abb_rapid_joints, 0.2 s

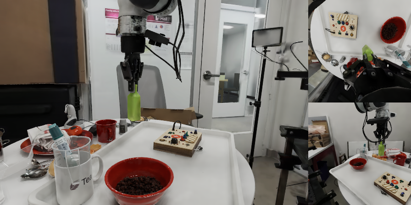R joints -7 30 3 -103 -6 135 -6, 656 -46 245, 0 -3 -100, -11 99 -3, 19. Camera 348 474 310, 40 -90 -18, -91 -41 2
MoveAbsJ [-6.7,30.4,3.4,-103.4,-5.8,134.7,-5.9], vmax, fine, tool0;
g_MoveTo 19.5;

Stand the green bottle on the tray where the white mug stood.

MoveAbsJ [-7.7,34.0,3.3,-102.4,-3.9,137.1,-4.4], vmax, fine, tool0;
g_MoveTo 0.1;
